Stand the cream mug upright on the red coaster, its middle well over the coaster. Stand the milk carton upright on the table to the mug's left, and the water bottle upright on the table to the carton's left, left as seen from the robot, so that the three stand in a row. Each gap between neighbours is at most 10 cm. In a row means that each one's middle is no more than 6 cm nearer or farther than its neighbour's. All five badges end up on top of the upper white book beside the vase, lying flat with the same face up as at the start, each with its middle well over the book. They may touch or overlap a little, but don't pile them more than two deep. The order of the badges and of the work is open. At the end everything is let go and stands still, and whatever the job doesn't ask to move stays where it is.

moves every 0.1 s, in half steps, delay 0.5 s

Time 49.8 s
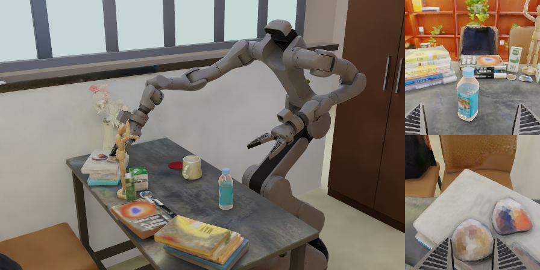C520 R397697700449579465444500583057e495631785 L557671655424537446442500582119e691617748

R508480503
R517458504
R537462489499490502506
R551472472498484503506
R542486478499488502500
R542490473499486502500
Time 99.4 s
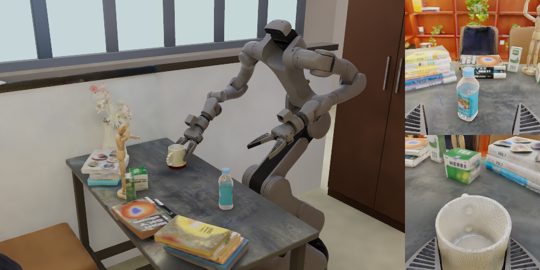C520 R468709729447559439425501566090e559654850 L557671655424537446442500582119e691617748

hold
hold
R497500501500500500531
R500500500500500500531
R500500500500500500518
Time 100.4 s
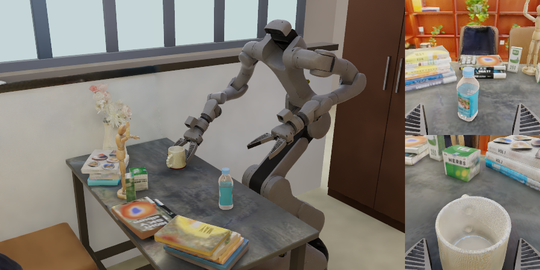C520 R467711729447559439425501566118e559654850 L557671655424537446442500582119e691617748

R525468527 L451508498502506497464
R539470531 L431506494501508496483
R540476534 L424506494501508496505
R538478533 L424504494499508497500
R532474531 L425504493499508497500
R524470529 L425508493501508496500
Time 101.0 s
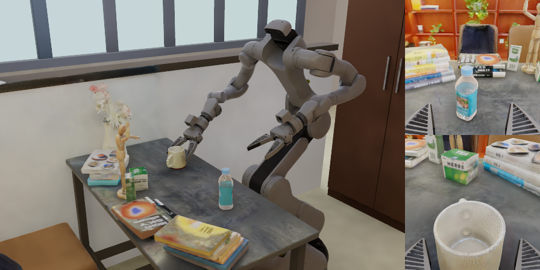C520 R467709730446558439425501566119e559653851 L556671655424538447443500582100e690619747

R520466528 L424506491501508496500
R518484517 L452500492
R499478509 L454502493499504497500
R477456509 L440510495501506496500
R467440506 L426508491501508496500
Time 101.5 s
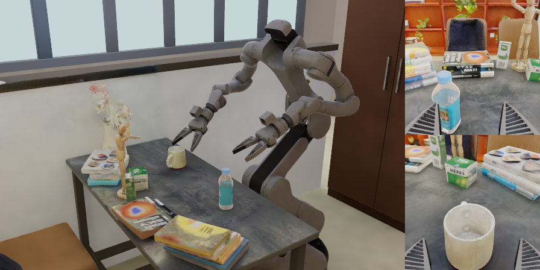C520 R473698738446558438425501566119e565647859 L537675655422542454449500586082e678642732

R459446506 L425506490501508496500
R451450508e459516479 L424506491501508496500
R447452510e453514480 L424506491501508496500
R471472504 L454502493
R465480505499500502500 L452500492499504497500
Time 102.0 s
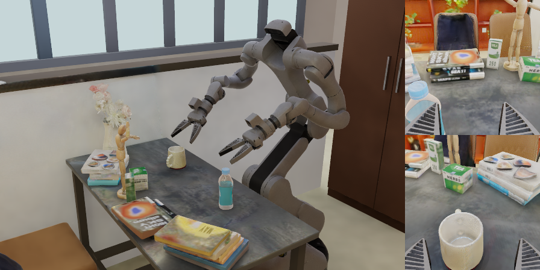C520 R471689743447559439425501566119e564645860 L522677655421546459454500589082e663656719

R450478509 L437508493501506496500
R435474514 L426506488501508496500
R461484507 L455502491
R459486506 L454500493
R446488509e457478507 L438508492501506498500
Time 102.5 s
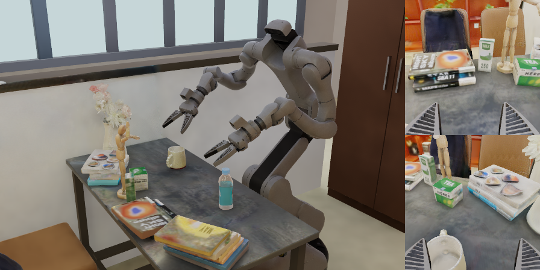C520 R460678745446558439425501566119e553648856 L506680653420549464459501591082e645664707

R429482515e451474508 L427506486502506497500e432494451
R457484507 L452500492
R457486507499498502500 L455500488501504498500
R444488508 L440506485501506498500
R427486515 L426504484501506498500
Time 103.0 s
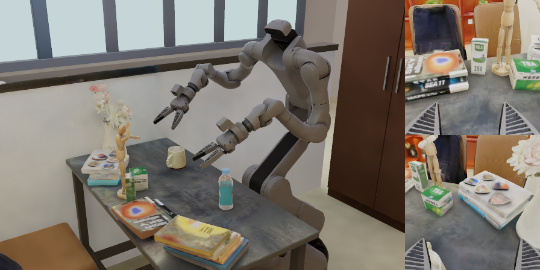C520 R448674747447558439425501566119e544646855 L492682651420551468464502593082e632665698

R454488507 L452496489
R465490505 L451494491500504500500
R465494505499500502500 L436502488501506498500
R456490508 L425498483501506498500
R473494504 L424496480501504498500
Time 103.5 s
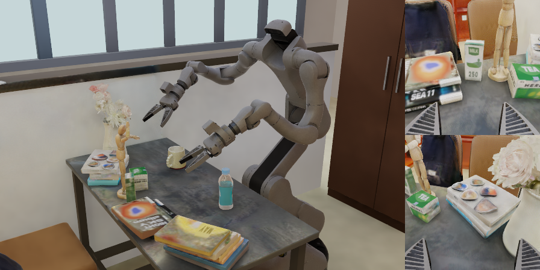C520 R434672750447558438424501565119e535641856 L478684648421554472468501595082e619663689

R487494501 L423496479501504498500
L423496479502506501500
L425494478502506501500
L433494481
L442492485500504500500
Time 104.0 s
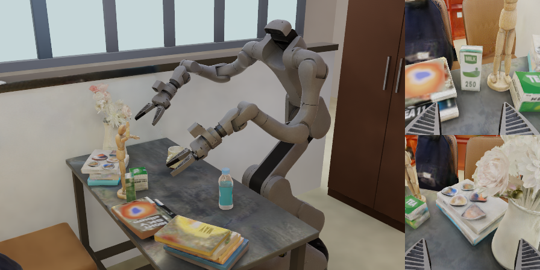C520 R425670752447558438424501565119e529639855 L466686644421556475471501596082e608659682

L454494490
L468494490
L473494496500502500500
L475496498
L476494496
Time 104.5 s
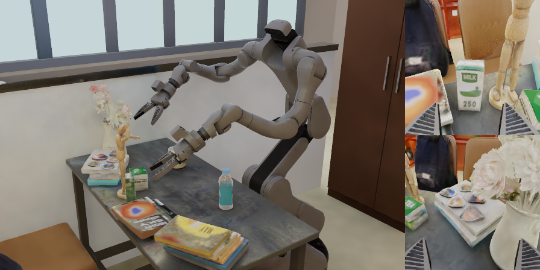C520 R424670752447557438424501566119e528638855 L447688639421558479474500597082e593650675

L479496498
L484496499500502500500
L484496499
L485494497
L487496498
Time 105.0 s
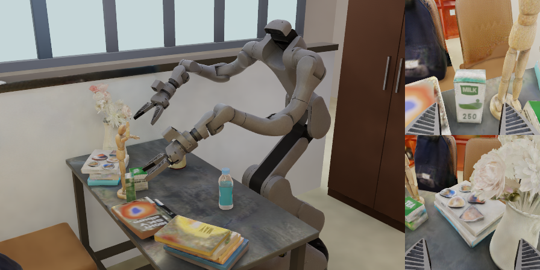C520 R424670752446557438424501566119e528638855 L441688636421558480475500597082e587645672

L488496499
L490496500
L493496503
L496496502
L497496501
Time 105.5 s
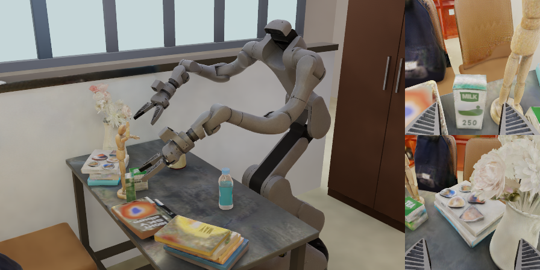C520 R424670752447557438424501566119e528638855 L438688635422559480476500597082e584643671

L497498501
L497498501
hold
hold
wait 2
L485508494500508500500
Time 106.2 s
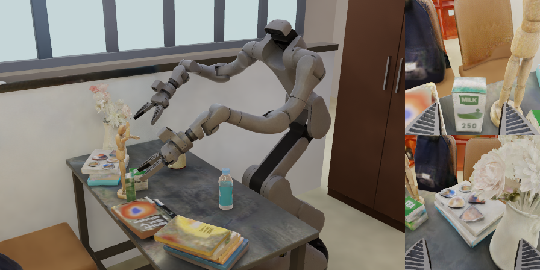C520 R424670752446557438424501566119e528638855 L436688635421559480476500597082e583642671

L468518490500512500500
L478508483500506500500
L479506488
L477512494502502501500
L475514498
L482506498
L486504500
L487506501
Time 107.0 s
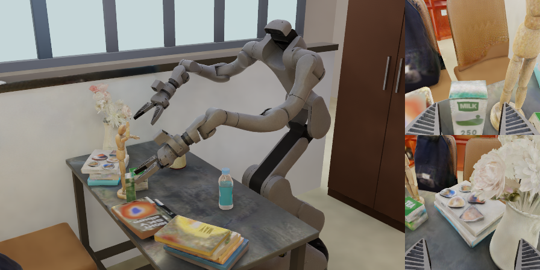C520 R424670752446557438424501566119e528638855 L432690634421559485481500598082e580637668

L487506501
L490504500
L490504500
L490506500
L488504499
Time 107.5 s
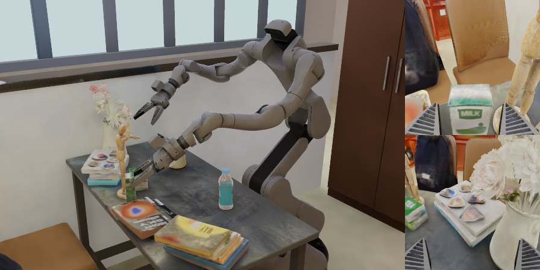C520 R424670752446557438424501566119e528638855 L428693633420559486482500598082e576633667

L494502498500502500495
L497498501500502500495
L500498500500500500489
L501500498500500500489
L501502498500500500489
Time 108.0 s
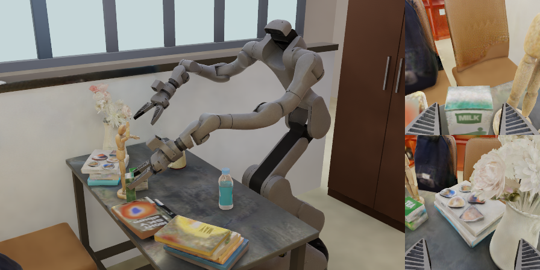C520 R424670752446557438424501566119e528638855 L425695633420559486482500598082e573631667

L501502498500500500489
L501502498498498499489
L501502498498498499495
L502502501500500500495
L501502503500500500495
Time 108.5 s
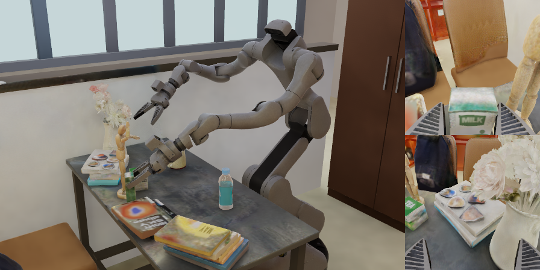C520 R424670752446557438424501566119e528638855 L424695633420558487483499599069e573629667

L501502503500500500505
hold
hold
L505478503
L510454507
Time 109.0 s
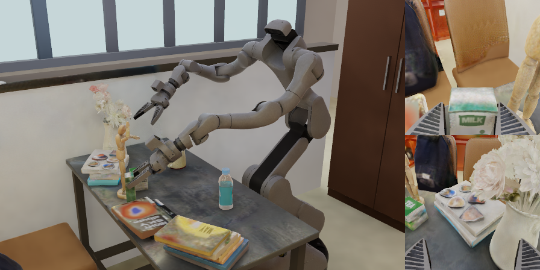C520 R424670752446557438424501566119e528638855 L424695632420558486483500599068e573630667

L524436519
L538434533
L553436551
L562436562
L567438568
L568442571
L559458567
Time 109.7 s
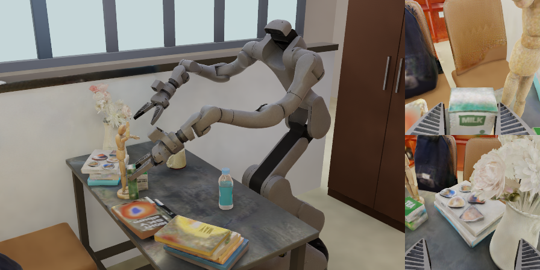C520 R424670752446557438424501566119e528638855 L426687635420558486483501599068e575633668

L550474561
L547482556
L541488525e541480443
L549494531e540490459
L551494539e538504483
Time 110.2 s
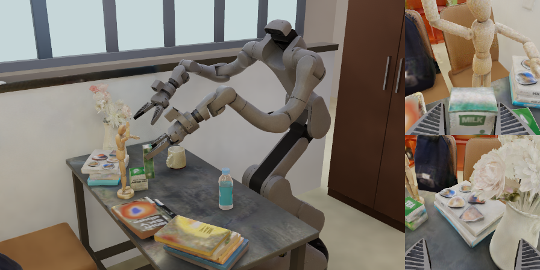C520 R424670752446557438424501566119e528638855 L443670651420558485483501598068e585644672

L549500545
L527500531
L528510536e522510503
L536516546e530516506
L542522553
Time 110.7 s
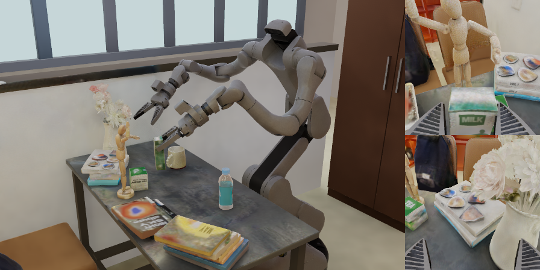C520 R424670752446557438424501566119e528638855 L453667664420559486483500599068e593645667

L526514532
L525518539
L533524547e532510503
L539530556e539512503
L525518527
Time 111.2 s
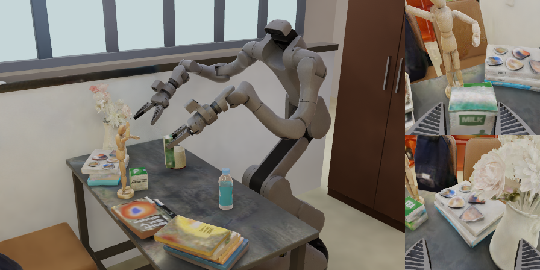C520 R424670752446557438424501566119e528638855 L461669673420559486483501599068e599649668

L526520530
L532524541
L540532551
L526520530
L526520530
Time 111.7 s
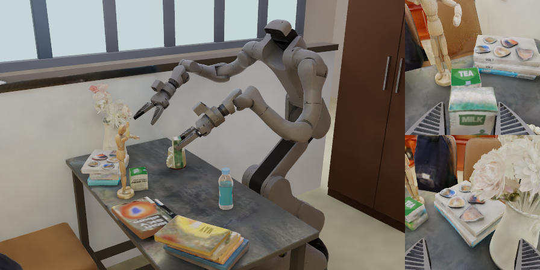C520 R424670752446557438424501566119e528638855 L470675685420559486483501599068e607653672

L531522536
L533526544
L524518526
L516518516
L511520512e519510522
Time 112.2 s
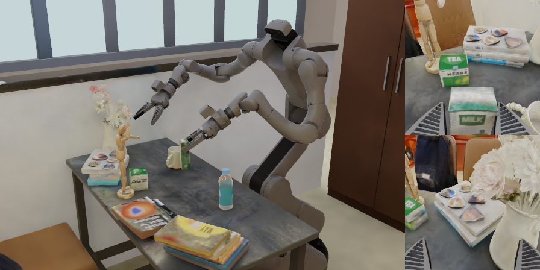C520 R424670752446557438424501566119e528638855 L477681695420559487484500599067e614657676

L510520514e518512527
L510516517
L506514509
L501510503
L499510497
